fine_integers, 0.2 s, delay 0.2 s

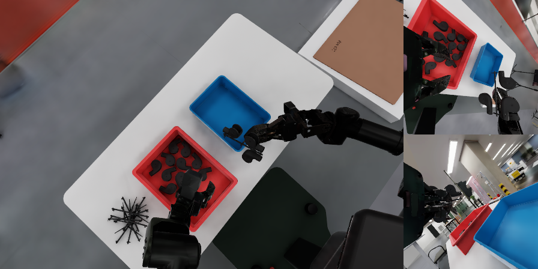R 422 -131 227, 59 80 -8, -56 33 -76, 3. L 443 84 180, 12 -55 -82, -94 -34 9, 50. Camera 401 112 1098, 16 -16 -97, -75 -66 -2
42203,-13100,22719,-13006,10239,468,325,44341,8420,17958,22036,-14997,6017,5034

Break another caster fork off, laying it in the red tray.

42200,-13098,22715,-13019,10242,474,0,40558,4255,20181,17813,-13169,8904,4970
